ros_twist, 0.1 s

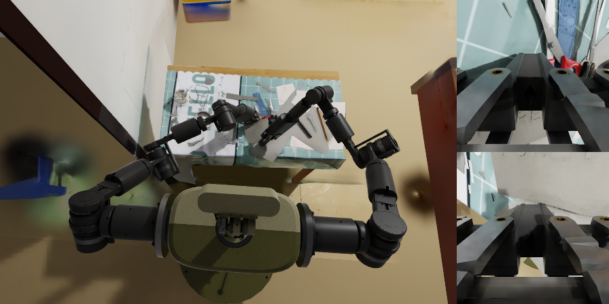R 405 -123 22, -25 43 -87, 33 -81 -49, 0. L 516 -82 21, 25 -45 -86, 33 -79 51, 0. Camera -34 23 1257, 30 1 -96, 6 -100 1

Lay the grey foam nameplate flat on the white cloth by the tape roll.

right_twist: {linear: {x: -0.001, y: 0.006, z: 0.014}, angular: {x: 0.07, y: -0.20, z: -0.01}}
right_gripper: {position: 0.000}
left_twist: {linear: {x: 0.020, y: 0.011, z: 0.027}, angular: {x: -0.07, y: 0.17, z: -0.05}}
left_gripper: {position: 0.000}
